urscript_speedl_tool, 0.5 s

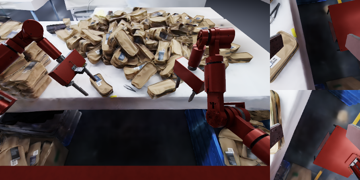R 252 509 425, 9 100 4, 46 -1 -89, 94. L -227 480 442, 52 85 -11, -22 1 -98, 94. Base. Head 0 49. Camera 653, 0 75 66, 100 0 0

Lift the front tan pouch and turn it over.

speedl(in_tool([0.000, 0.000, 0.000, 0.00, 0.00, 0.00]), a=5) # right
rq_move(0) # right
speedl(in_tool([0.000, 0.000, 0.000, 0.00, 0.00, 0.00]), a=5) # left
rq_move(0) # left
set_base([0.048, 0.013, -0.003])
set_head([0.00, 0.00])
